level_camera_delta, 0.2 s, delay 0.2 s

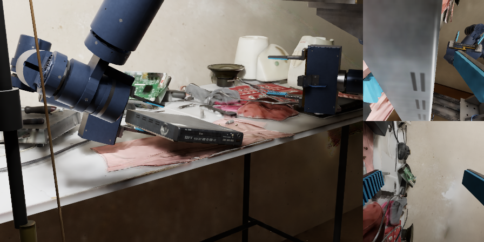R 227 247 1341, -92 0 39, 0 -100 0, 85. L -64 325 1218, 87 35 36, 28 -93 22, 61. Camera 394, 0 26 97, 100 0 0

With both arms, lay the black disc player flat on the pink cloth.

R500500500500500500501 L501506499494500508521
